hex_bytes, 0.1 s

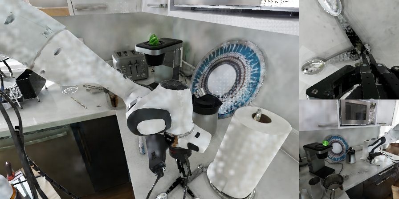R 101 516 334, 13 99 -7, -13 9 99, 6. Camera 548, -1 52 85, 100 3 0

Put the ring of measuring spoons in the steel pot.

800800800800800800FED
